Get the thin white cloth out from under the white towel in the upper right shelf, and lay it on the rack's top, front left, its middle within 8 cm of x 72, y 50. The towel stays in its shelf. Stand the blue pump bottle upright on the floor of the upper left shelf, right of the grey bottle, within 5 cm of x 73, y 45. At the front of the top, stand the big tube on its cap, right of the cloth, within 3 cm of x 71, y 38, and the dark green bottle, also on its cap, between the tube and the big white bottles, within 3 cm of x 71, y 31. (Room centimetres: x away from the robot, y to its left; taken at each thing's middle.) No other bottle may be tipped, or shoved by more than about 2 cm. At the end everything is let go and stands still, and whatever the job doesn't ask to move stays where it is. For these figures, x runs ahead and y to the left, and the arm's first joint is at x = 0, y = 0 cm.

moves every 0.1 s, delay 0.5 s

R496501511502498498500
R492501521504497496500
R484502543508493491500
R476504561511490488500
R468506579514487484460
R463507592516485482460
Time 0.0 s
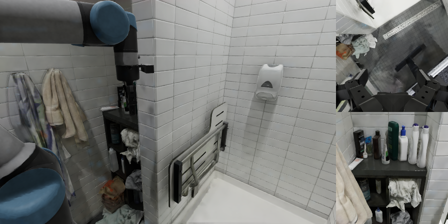C520 R470552387501600500534499406085

R459507600518484481460
R456507604518483480490
R455507606519483480466
R454508607519483479481
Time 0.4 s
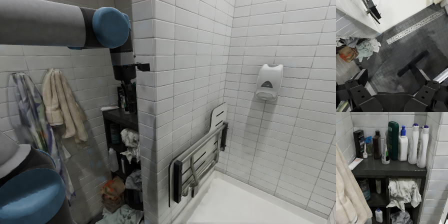C520 R468552395507600506539502408085

R454508607519483479491
R454508607519483479491
R454507607519483479500
R454506607519482479500
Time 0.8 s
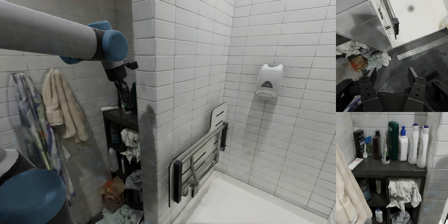C520 R459553419521595522551508415050

R454506607520482478500
R454506607520482478500
R454507607520483478500
R454507607519483478500
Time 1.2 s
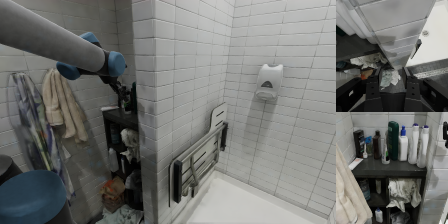C520 R449554445533585540565511425036

R457507601518484480500
R459507596517485481500
R466507579514487484500
R472506564511490487500
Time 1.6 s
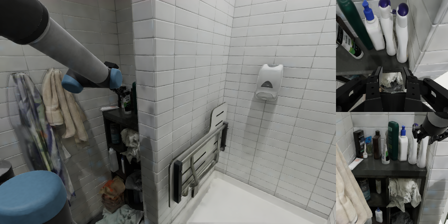C520 R438555471540570559577509437036

R481505542507493491500
R488504525504496494500
R493504513502498497500
R496503506
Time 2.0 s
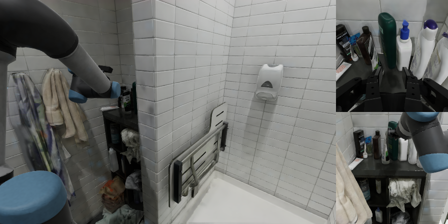C520 R428556496541553575586504450036

R498503503
R499503501
R499503500
R500502500
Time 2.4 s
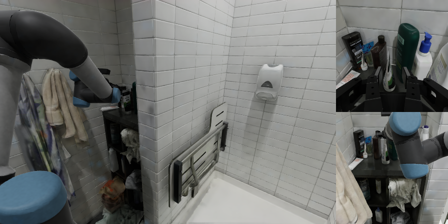C520 R422556508540543581590501456036

hold
hold
hold
hold
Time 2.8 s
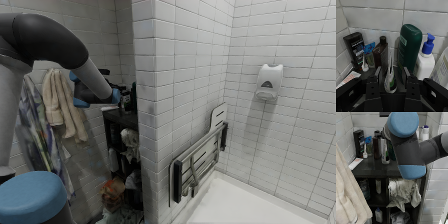C520 R422557509540542581590500456036

R504504508
R507508517
R512514529
R516519539
R519522542
R520524543
R519523539
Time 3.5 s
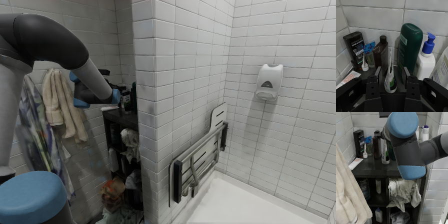C520 R422557510540542581590500456036

R518521535
R514516525
R510511516
R506506509500501500464
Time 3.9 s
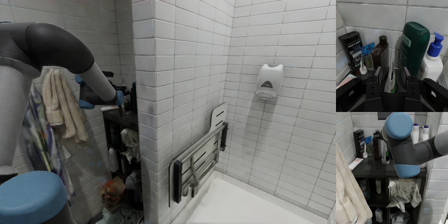C520 R425561518540542581590500456036

R503504505500501500464
R502502503500501500464
R502501502
R501500501500500500479
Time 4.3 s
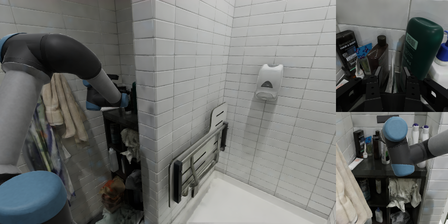C520 R429566526540542581590500456036

R501500500500500500492
R500500500500500500492
R500500499500500500493
R500494497
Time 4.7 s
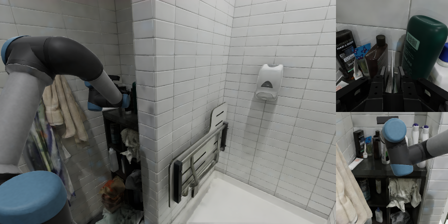C520 R430567528540542581590500456014

R499487494
R497487483
R495487472
R494491465
R493494460
R493500467
R494506474
R495505483
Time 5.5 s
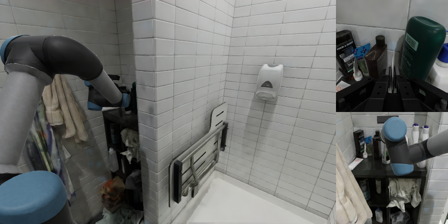C520 R430567527540543581590500455007

R497503490
R497500494501500500527
R498500496500500500527
R498500497500500500527
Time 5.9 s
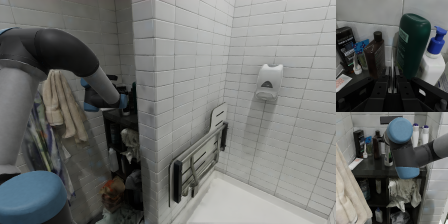C520 R429566519540543581589499455007

R498500498500499500527
R498499498500499500516
R498499498
R498498499
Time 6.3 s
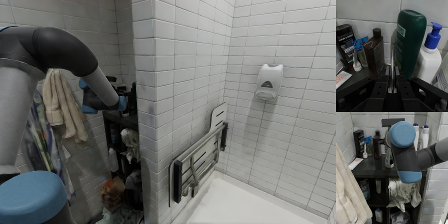C520 R428568516541542581589500455007

R499497499
R499497500
R499497500
R500498500
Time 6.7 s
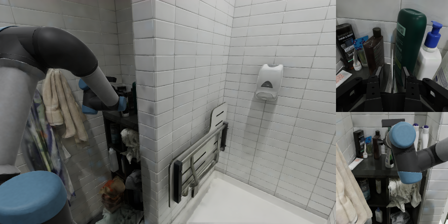C520 R428568515540543581590500455034

hold
hold
hold
hold
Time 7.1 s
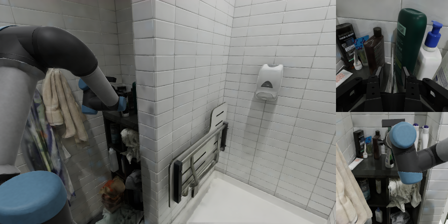C520 R428568515540543581590500456034

R499492499
R499483498
R499469498500503500500
R500458498500505500500
R506454504501514499540
R511454509502521498540
R516458514503528497540
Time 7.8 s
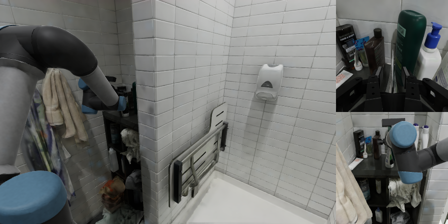C520 R428567515540542581590500456034

R519462518504533497540
R517470517504530497536
R515477515503527497521
R510486511502518498511
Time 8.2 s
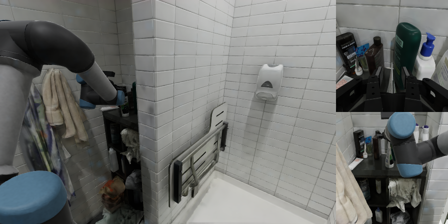C520 R428559515544542579588500452034

R506493507501512499510
R503498504500506499500
R502502503500503500500
R501504502
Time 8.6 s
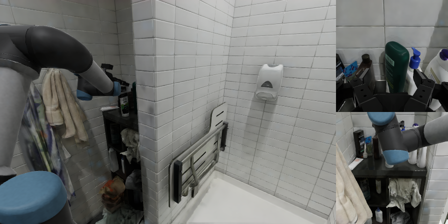C520 R432548519563539568573500432074

R500504502
R500504501
R500503501
R500502500
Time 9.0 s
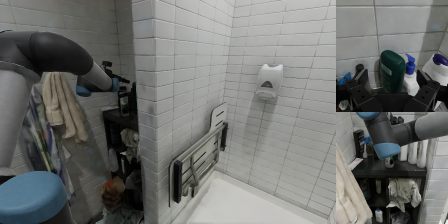C520 R434545520571537560565500424084

hold
hold
hold
hold
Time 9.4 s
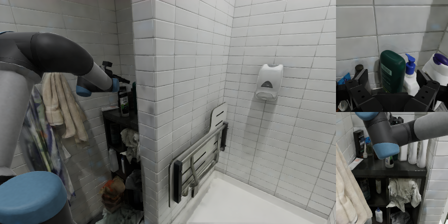C520 R434545521571537560564501423084

R507502505500500499500
R513505511501501498500
R522509518
R528512524502501498500
R533515526
R535517528
R533516526
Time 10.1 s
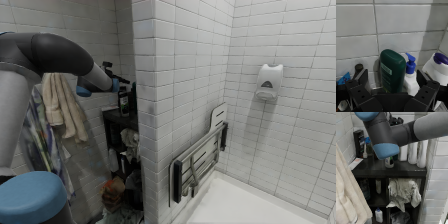C520 R434546521571537559564500423084

R530515523
R522510517
R515507511
R509504506500500500460
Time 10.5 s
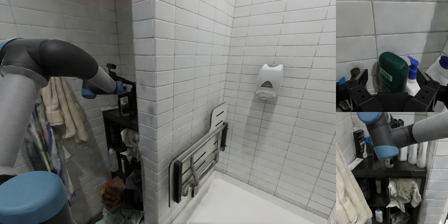C520 R440549526572535559563500423084

R505502503500500500460
R504501502500500500460
R503500501
R502499501500500500460
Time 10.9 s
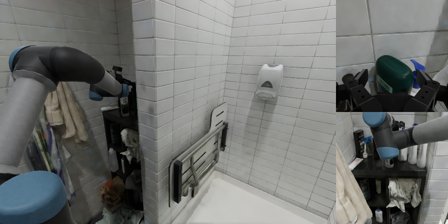C520 R447553532573535559563500423084

R501500501500500500460
R501500500500500500460
R500500500500500500460
hold
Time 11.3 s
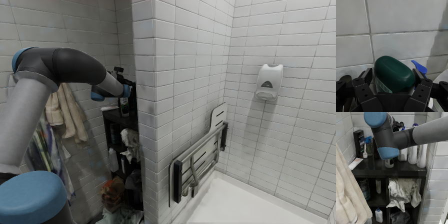C520 R448553533573535559563500423066

hold
hold
hold
hold
